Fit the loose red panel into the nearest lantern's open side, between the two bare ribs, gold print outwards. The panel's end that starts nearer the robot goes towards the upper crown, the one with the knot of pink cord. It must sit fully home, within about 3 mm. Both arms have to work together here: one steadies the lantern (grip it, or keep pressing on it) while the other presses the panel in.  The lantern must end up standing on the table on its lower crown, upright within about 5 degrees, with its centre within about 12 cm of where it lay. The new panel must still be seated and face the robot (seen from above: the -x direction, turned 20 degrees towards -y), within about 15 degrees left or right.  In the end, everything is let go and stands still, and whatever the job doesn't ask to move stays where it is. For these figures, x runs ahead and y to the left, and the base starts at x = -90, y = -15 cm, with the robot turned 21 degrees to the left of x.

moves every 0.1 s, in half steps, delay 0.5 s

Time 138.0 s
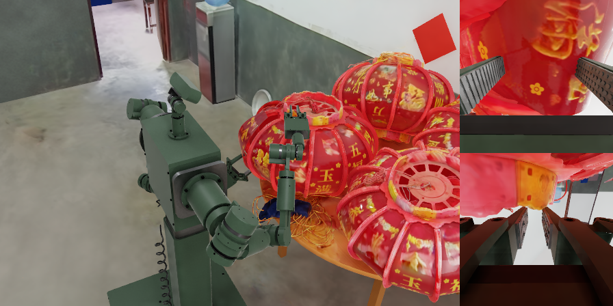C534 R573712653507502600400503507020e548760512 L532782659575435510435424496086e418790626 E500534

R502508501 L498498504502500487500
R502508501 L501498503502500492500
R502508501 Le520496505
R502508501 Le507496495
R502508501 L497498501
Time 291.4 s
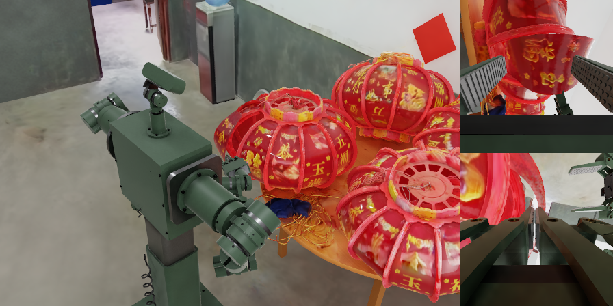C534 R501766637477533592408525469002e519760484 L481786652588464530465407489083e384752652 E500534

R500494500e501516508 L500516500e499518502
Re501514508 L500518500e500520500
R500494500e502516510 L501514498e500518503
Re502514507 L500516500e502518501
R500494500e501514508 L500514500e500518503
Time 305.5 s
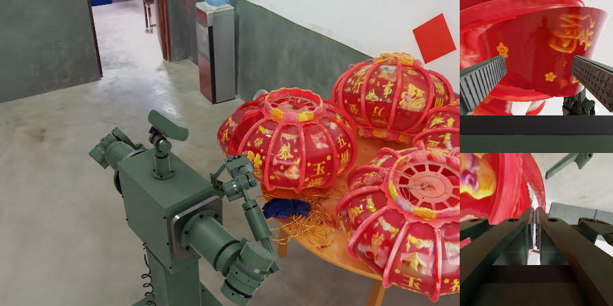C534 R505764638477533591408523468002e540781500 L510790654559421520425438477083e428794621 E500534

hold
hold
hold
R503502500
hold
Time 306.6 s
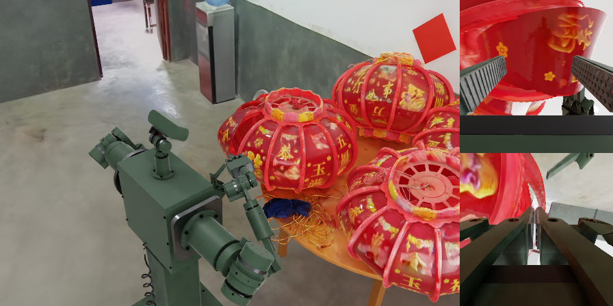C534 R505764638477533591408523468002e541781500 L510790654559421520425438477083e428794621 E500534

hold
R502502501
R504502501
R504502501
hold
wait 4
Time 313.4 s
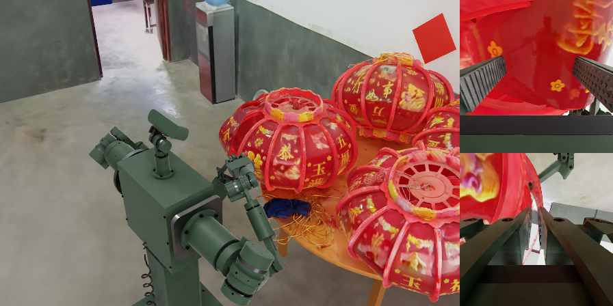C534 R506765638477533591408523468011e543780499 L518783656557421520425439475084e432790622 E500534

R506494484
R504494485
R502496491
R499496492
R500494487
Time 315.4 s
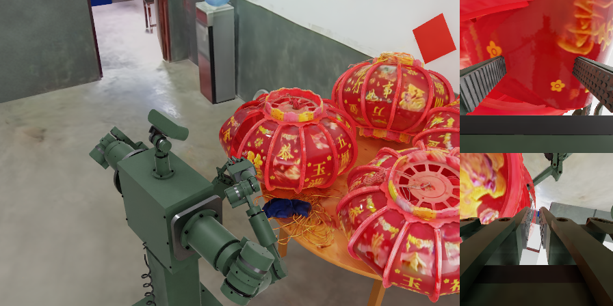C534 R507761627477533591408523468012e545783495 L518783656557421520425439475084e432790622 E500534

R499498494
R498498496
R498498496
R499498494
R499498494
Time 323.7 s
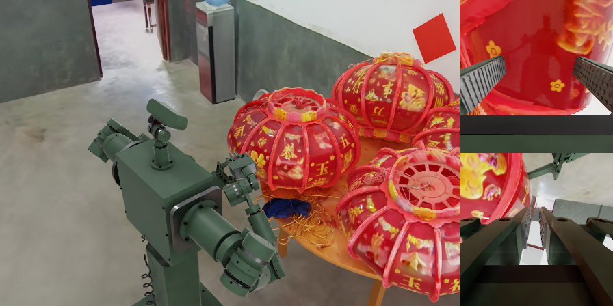C534 R509750622480531593406521473012e543778492 L520784656579445527447417483084e452767601 E500534

R510472503500504503500
R510472503
R510476503502502501500
R510478503503504503500e494494508
R513476506e494492511
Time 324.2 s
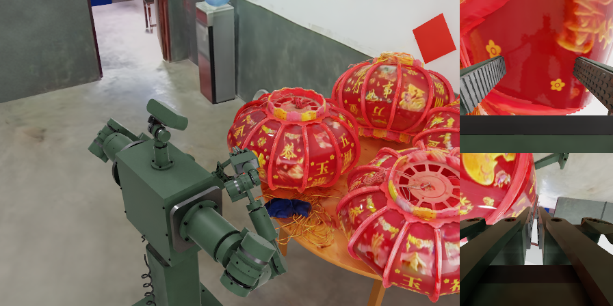C534 R512743623482529594405519476005e544775494 L520784656579444527447417483084e452766602 E500534

R513476506500502503500 Le504494511
R513474506502504501500 Le504492511
R513476506502504501500
R511478506
R512478507500502503500
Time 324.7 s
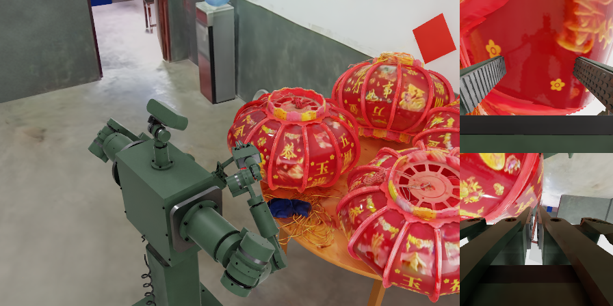C534 R515737624484528595404518479005e544772498 L520784656579444527447417483084e452766602 E500534

R515478510502504504500
R515478510
R515478507502502501500
R516478508
R514480509502502501500
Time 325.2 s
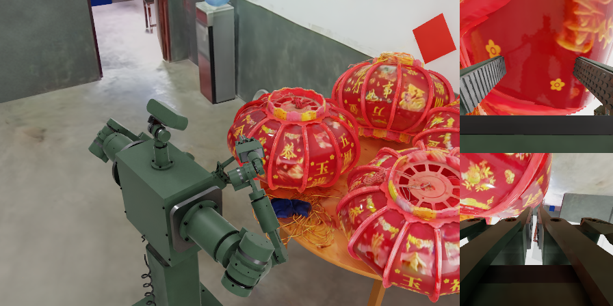C534 R519731626487527596403516482005e545768501 L520784656579444527447417483084e452766603 E500534

R514480509502504501500
R514480511500504503500
R515480513500502503500
R517480511503502503500 Le504494511
R517480511e495492509 Le504494511
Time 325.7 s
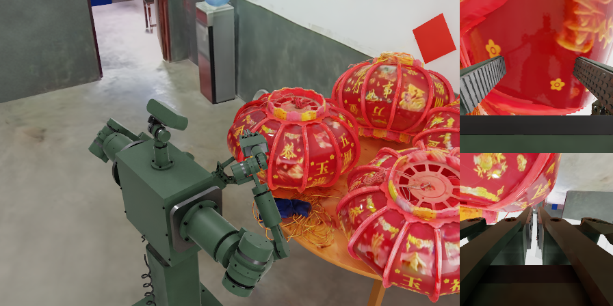C534 R523726628488525596402516484005e546765503 L520784656579444527447417483084e453765604 E500534

R515484510502504501500
R514482511
R515482513500502503500
R517482514
R517482514502504501500
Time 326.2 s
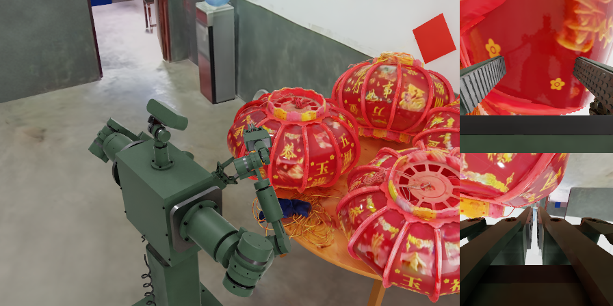C534 R528721631491524597402514488005e547762505 L520784656578444527447417482084e453765605 E500534

R517482514
R514484511500502503500
R514484511
R516486516502502501500
R519486515503504503500
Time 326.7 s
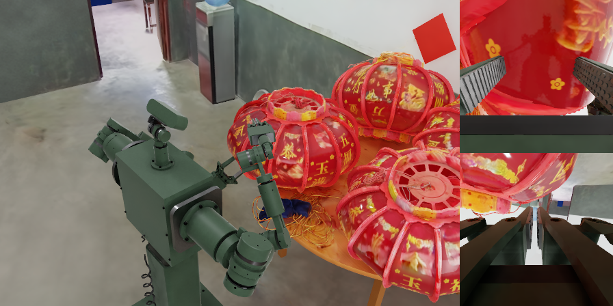C534 R532717635493523597401512490005e547758508 L520784656579444527447417483084e453765605 E500534

R517484514
R517484514502504501500
R515486513 Le504494511
R514488514500502503500 Le504494511
R517488517
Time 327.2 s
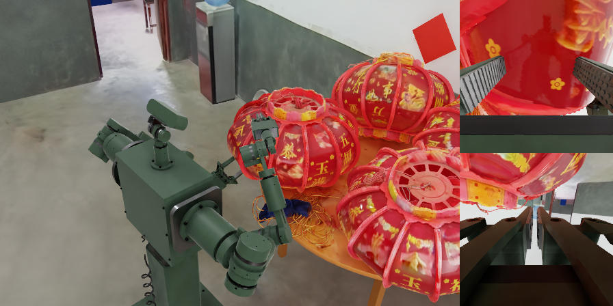C534 R537713639495521598401510493005e548755509 L520784656579444527447417483084e453765605 E500534

R517488517502504501500
R517488517e494488508
R516488518500502503500
R516488516502504504500
R516492516
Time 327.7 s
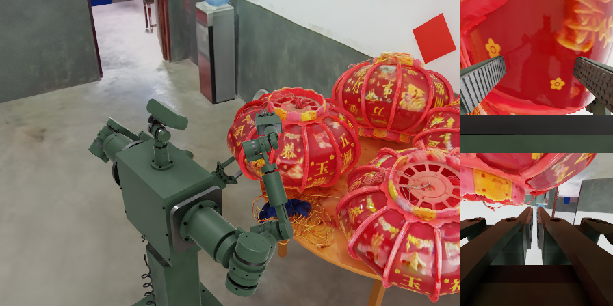C534 R542709643498520598400509496005e548751511 L520784656578444527447417482084e453764606 E500534

R516494518502502501500
R517492520502504501500
R517494520500504503500
R515494520502504504500
R509494518e455500517
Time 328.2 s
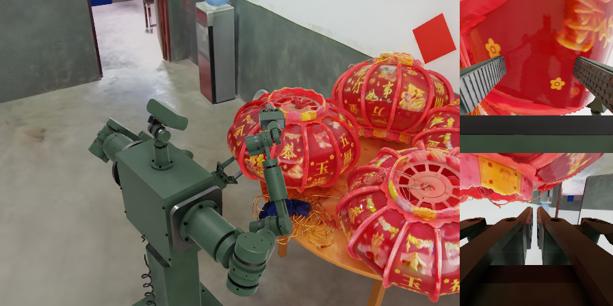C534 R547707648501519598400507499005e546748514 L520784656579444527447417483084e453764606 E500534

R510496519502502501500
R509498520500502503500
R513498519500504503500e514482496
R513500516
R511500515500502503500
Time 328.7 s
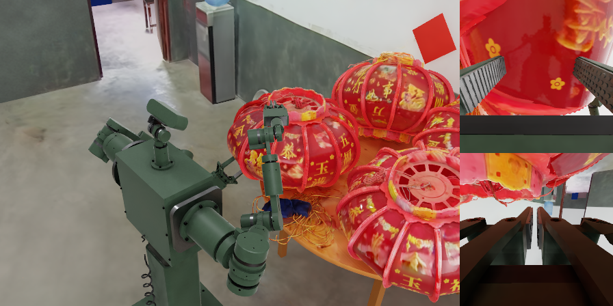C534 R551706653504517598400505503005e541746516 L520784656579444527447417483084e453764606 E500534

R510496513
R507500511e503494500 L500506500
R505500509502502501500 L500504500
R505502509 L500504500
R505502509499502502500e510494498 L500504500
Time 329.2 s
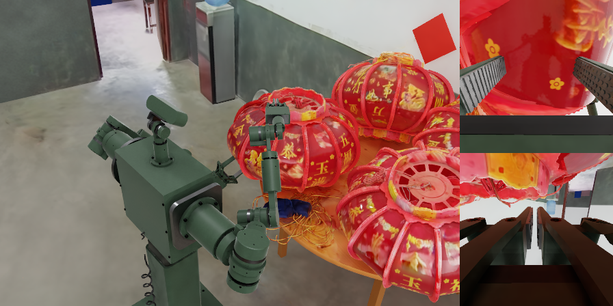C534 R554706658506516598400503506005e538743517 L520783656579444527447417483084e451764607 E500534

R505502509e507494498 L500504500
R506500508502502501500
R503502505 Le500502497
R503502505e510498498
R503502505500502500500e507498498
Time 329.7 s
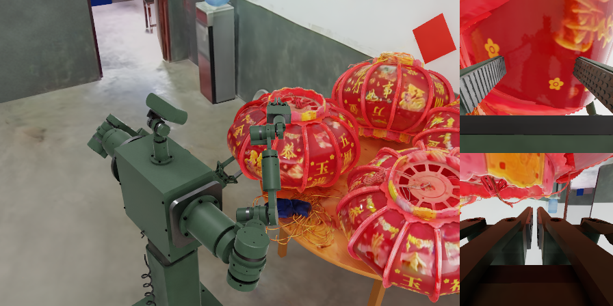C534 R556707661507516598400502507005e538742517 L521784656578444527447417482084e450763608 E500534

R503502505
R501500506
hold
R500498503500500503500
R502500504
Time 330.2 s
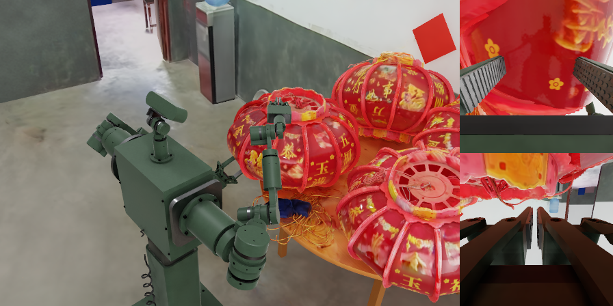C534 R558708662509516598400501509005e538740517 L520784656578444527447417483084e449764608 E500534

R502500504e517492496
R502500504e517492496
R506500502500502500500
R502500504
R502502504
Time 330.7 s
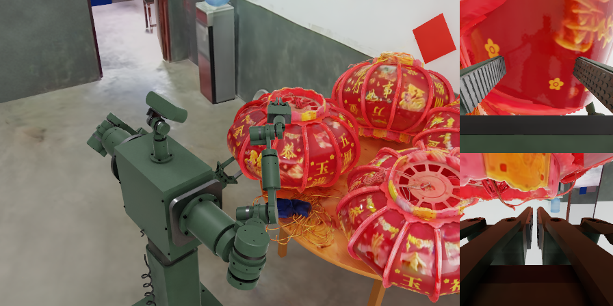C534 R558708663509515598400500509005e538740518 L520784656578444527447417483084e448764608 E500534

R502502504
hold
R500500503500502500500
hold
hold
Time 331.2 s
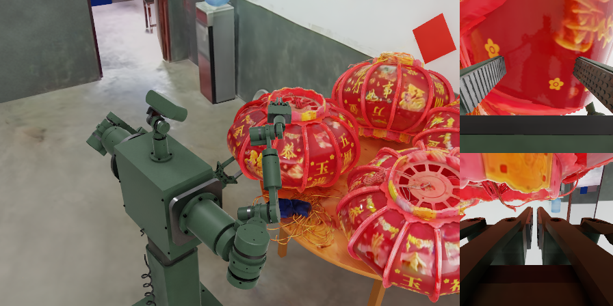C534 R559709664510515598400500510005e538739517 L520784656578444527447417483084e448764608 E500534

hold
hold
hold
hold
R500502500
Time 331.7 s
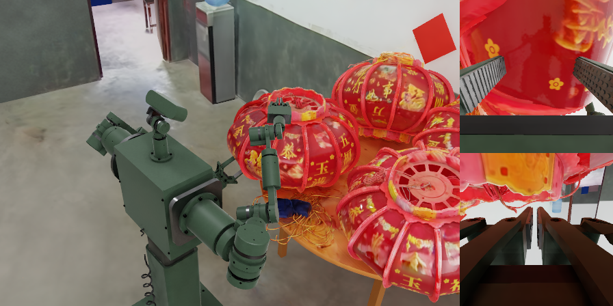C534 R559709665511515598401500511005e538739517 L520784656578444527447417483084e448764608 E500534

R500504500
R500504500e522498492
Re528494492
R504504501
R500504500
R500504500
R500504500
Re518496494
Re519494495
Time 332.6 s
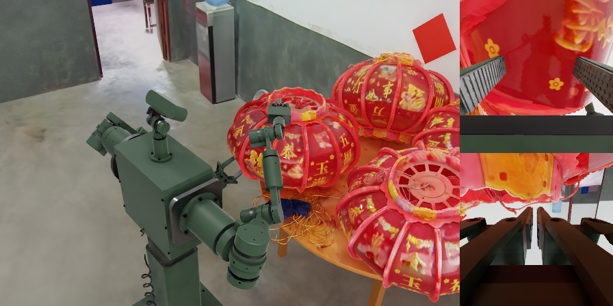C534 R559710665511515598401500511005e541739516 L520784656578444527447417483084e448764608 E500534

R506500499
hold
hold
hold
R500500500
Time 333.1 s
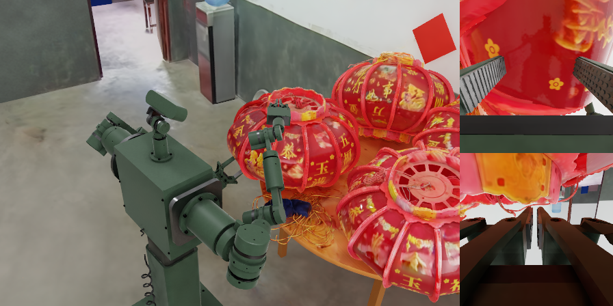C534 R559711665511515598401500511005e542739516 L520784656578444527447417483084e448764608 E500534

R500502500
hold
R500502500
hold
Re511496496
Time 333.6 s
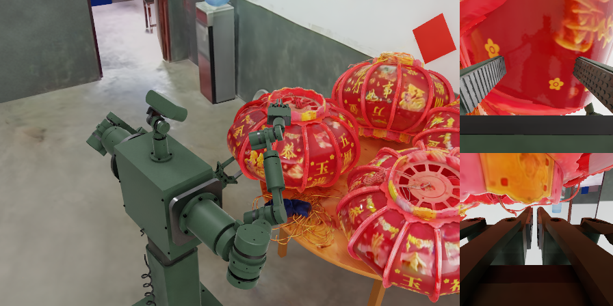C534 R559711665511515598401500511005e543739515 L520784656578444527447417483084e448764608 E500534

Re511496496
hold
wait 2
R500502500
R500502500
R500502500
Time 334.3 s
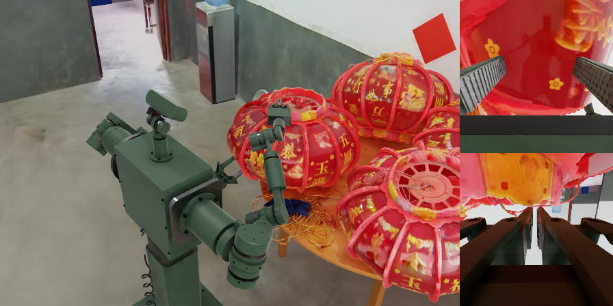C534 R559711665511515598401500511005e544739515 L520784656578444527447417483084e448764608 E500534

R500504500
hold
hold
hold
hold
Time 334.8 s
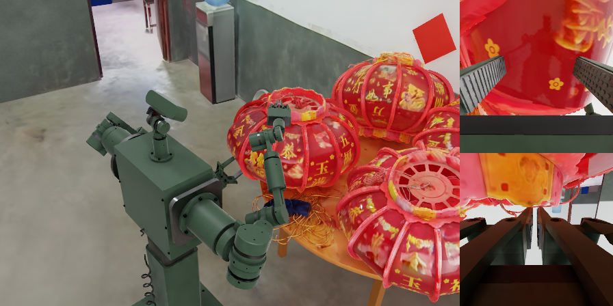C534 R559712665511515598401500511005e544739515 L520784656578444527447417483084e448764608 E500534

hold
R500502500
hold
R500502500
hold
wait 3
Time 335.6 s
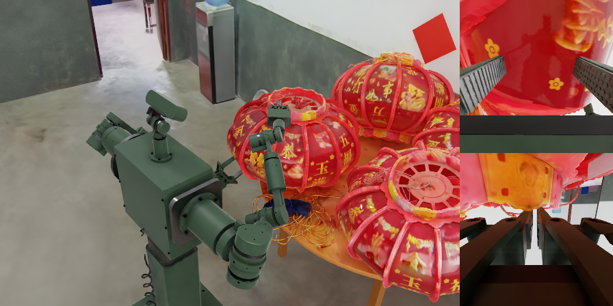C534 R559713665511515598401500511005e544740515 L520784656578444527447417483084e448764608 E500534

R500502500
hold
R500504500
R500504500
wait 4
R500504500
R500504500
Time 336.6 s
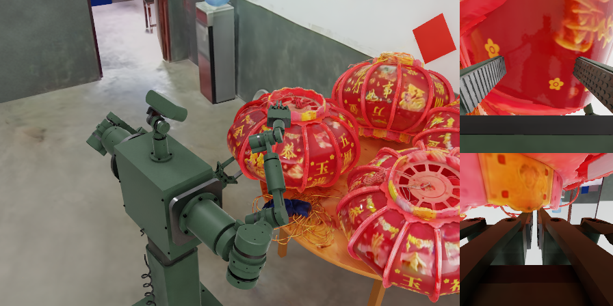C534 R559713665511514598401500511005e544740514 L521784656578444527447417483084e448764608 E500534

R500506500
R500506500
R500506500
R500506500
R500504500
R500504500
R500504500
R500504500
R502506501
R502506501
R500504500
R500504500
R500504500
R501504498
R501506498
R502506501
R502504501
R500504500
R500504500
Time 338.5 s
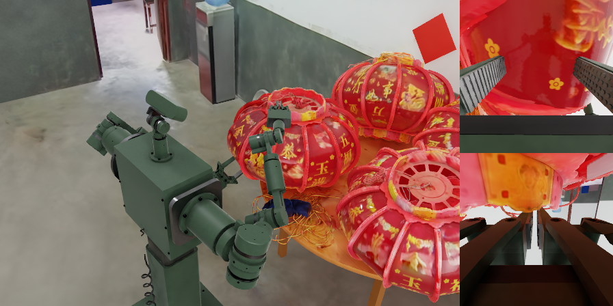C534 R559713665511514598401500511005e544741514 L521784656579444527447417483084e448764608 E500534

R500504500 L502500501499500504500
R500506500 L504498501
R502506501 L504496501497502503500
R502504501 L502500501498502506500
R501504498 L502498501
R501504498
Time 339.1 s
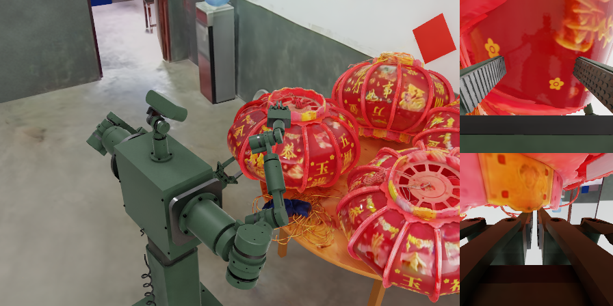C534 R559713665511514598401500511005e544741514 L521784656579446527448416483085e449763608 E500534

R502504501
R502506501
R501506498
R501504498
R502504501
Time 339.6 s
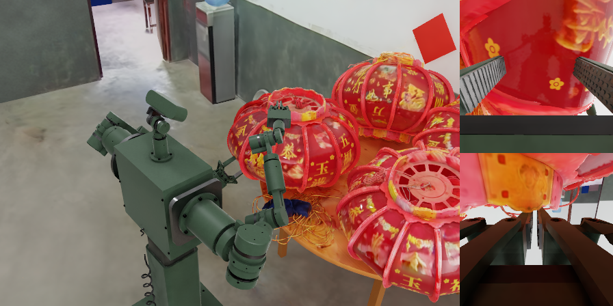C534 R559713665511514598401500511005e544741514 L522784656581448527450415484085e450761607 E500534

R502504501
R500504500
R501506498
R503506500
R502504501
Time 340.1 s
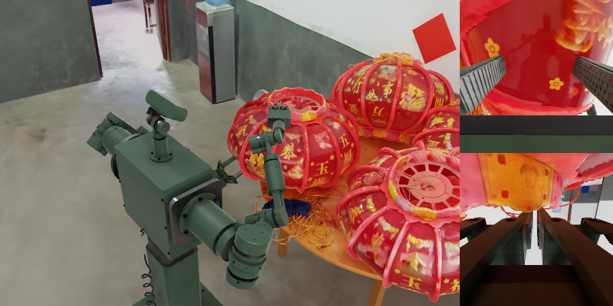C534 R559713665511514598401500511005e544741514 L522784656581448527451415484085e451761607 E500534

R500504500
R500504500
R502504501
R503506500 L503498500
R501506498 L503498500
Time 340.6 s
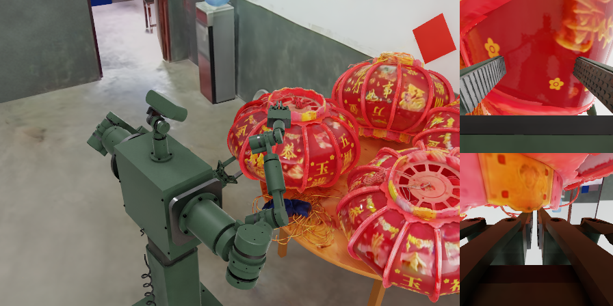C534 R559713665511514598401500511005e544741514 L522784656581448527451414484085e451761607 E500534

R500504500 L503498500
R500504500 L504498501
R500504500 L504496501
R500504500 L504496501
R500506500e510496498 L503496500
R500506500e510496498
R500504500
R500504500
R500504500
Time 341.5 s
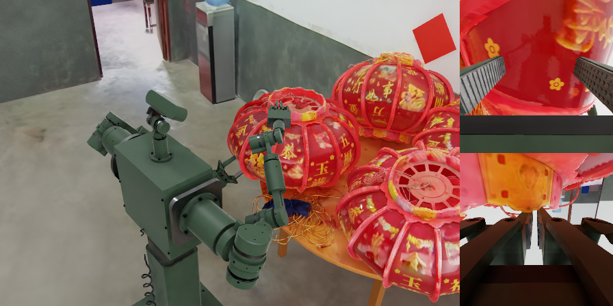C534 R559713665511514598401500511006e544741514 L522784657581448527451414484086e451761607 E500534

R500504500
R500504500
R500504500
R499506502
R499506502
R500504500
R500504500
R500504500
R500506500 L503498500
R500508500 L503498500
R500510500 L504496501
R499510502 L503496500
R499508502 L503496500
R500508500 L504496501
R498508499 L504496501
R497508500 L503496500
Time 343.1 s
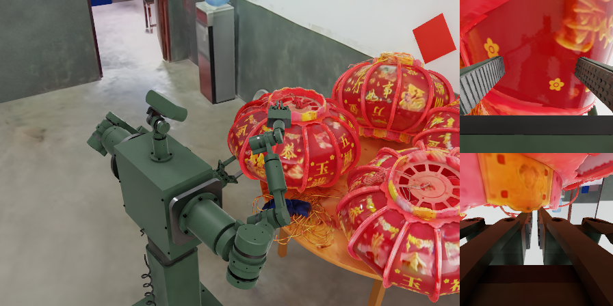C534 R559713665511513599401501511007e545740514 L522784657581448528451414484087e451760607 E500534

R496508502
R497508500 L500498500
R497506500 L498500499
R497506500
R497506500
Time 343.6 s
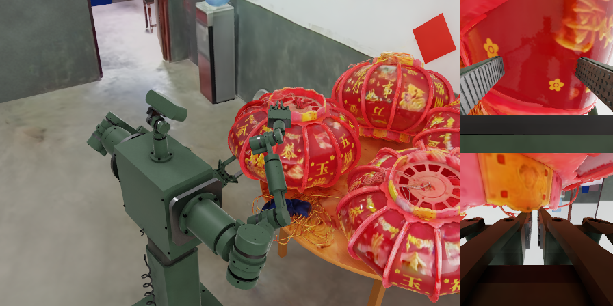C534 R559713665511513599401501511007e546741514 L523783657581449528451414484088e451760607 E500534

R499506502
R499506502
R497506500
R497506500
R497506500
R499506502
R499506502
R497506500
R497506500
R497506500
R497506500
R499508502
R499510502
R497510500
R498512499
R497514500
R497512500
R497512500
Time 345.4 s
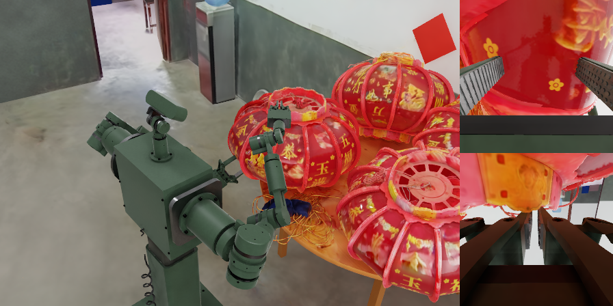C534 R559713665511513599401501511007e545740514 L523783657581448528451414484088e451760607 E500534

R497512500
R497512500
R497512500
R497512500
R497512500
R497512500
R497514500
R497514500
R497512500
R497514500
R497514500
R497512500
R497514500 L503498500
R497514500 L504496501499500502500
R497514500 L504496501
R497514500 L504496501497500503500
R494514501 L504496501
R494514501 L503496500
R493514499
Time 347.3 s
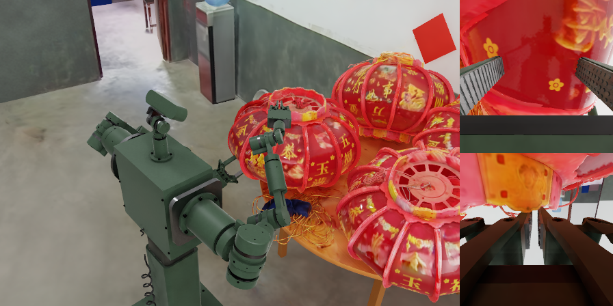C534 R559713665511513599401501511007e546741514 L523783657581449528452414484088e451760607 E500534

R493514499
R493514499
R494514501
R494514501
R493514499
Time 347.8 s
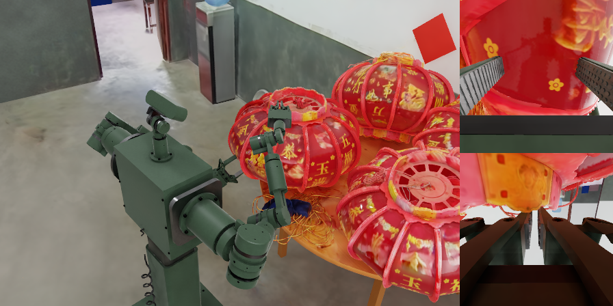C534 R559713665511513599401501511007e546740514 L523783658582451529453413485088e452758606 E500534

R493514499
R493514499
R493514499
R493514499
R494514501
R494514501
R493514499
R493514499
R494514501
R493512499 L498498499501500498500
R493510499 L497500497
R494508501 L495500496
R496506502 L497500497
R497506500 L496502499
R500506500 L496502499
R500506500 L497502497501500498500
R500504500 L497502497
R500504500 L496504499
R500506500 L496504499
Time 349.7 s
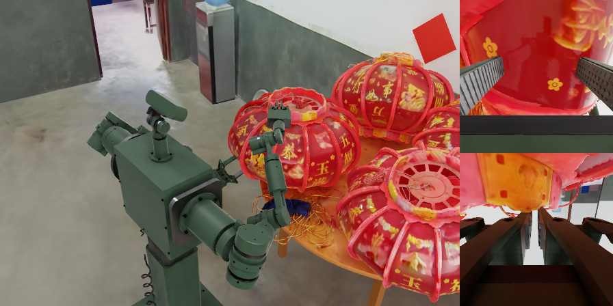C534 R559713665511513599401501511007e545741514 L522783657582450528452414484088e452759606 E500534

R500506500 L496504499
R500506500 L497504500
R502506501e510494498 L497504500
R502504501e510494498 L496504499
R503506500
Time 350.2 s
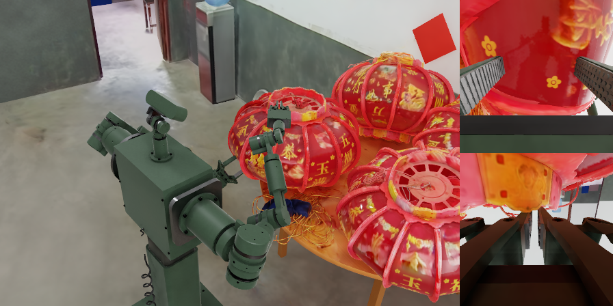C534 R559713665511514598401501511007e546740514 L522784656581449528451414484086e451760606 E500534

R500506500
R500506500
R500506500
R500504500
R500506500
